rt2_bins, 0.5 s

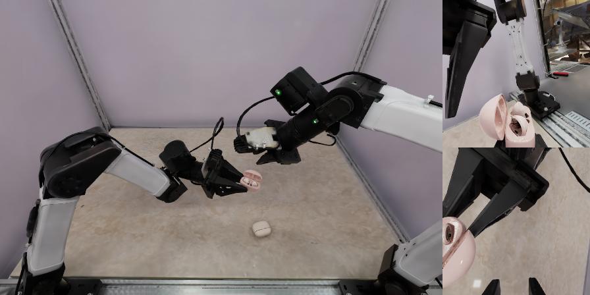R 231 -102 272, 29 49 -82, 88 20 43, 23. L 183 -62 223, -44 -89 14, -89 41 -22, 20. Camera -179 -11 642, 77 1 -64, 1 -100 -1

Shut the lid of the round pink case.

0 128 128 128 127 128 128 191 127 129 128 128 128 128 217
